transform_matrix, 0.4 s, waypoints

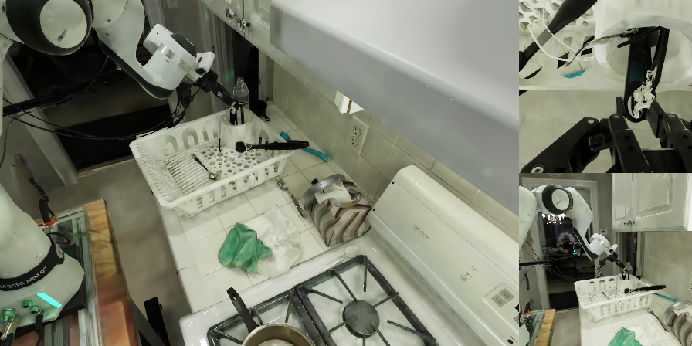R 644 324 172, 64 -21 -74, 15 98 -14, 23. Camera 291 -523 712, 34 64 -69, 88 -47 0
matrix: -0.752 0.152 0.642 0.644 0.021 0.978 -0.207 0.324 -0.659 -0.142 -0.738 0.172; gripper: 0.023

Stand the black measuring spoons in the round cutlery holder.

matrix: -0.772 0.140 0.620 0.645 0.032 0.983 -0.181 0.327 -0.635 -0.120 -0.764 0.160; gripper: 0.000
